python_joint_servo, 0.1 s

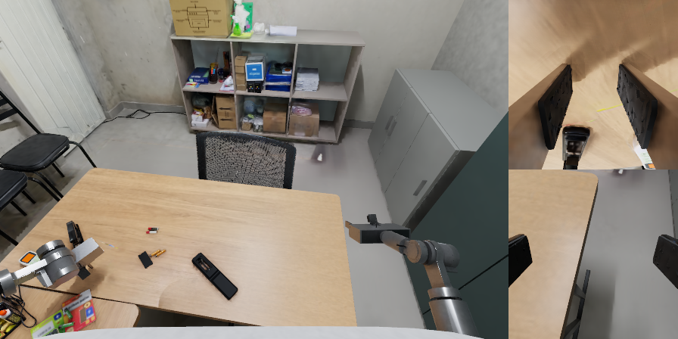R joints 110 -77 -87 -79 18 52 -9, 608 -414 109, 74 2 -68, 2 -100 -1, 94. L joints -96 -49 136 -92 -11 68 83, 472 628 19, 26 28 -92, -77 63 -2, 33. Torso joints 371. Base. Camera 61 1 901, 74 0 -68, 0 -100 0
right.servo_j([1.918, -1.346, -1.512, -1.372, 0.315, 0.916, -0.151])
right.gripper.move(0.094)
left.servo_j([-1.683, -0.848, 2.373, -1.603, -0.195, 1.190, 1.448])
left.gripper.move(0.033)
torso.move(0.371)
base.move(0.000, 0.000, 0.000)

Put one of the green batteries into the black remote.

left.servo_j([-1.699, -0.838, 2.292, -1.554, -0.375, 1.236, 1.584])
left.gripper.move(0.032)
base.move(0.000, 0.000, -0.004)
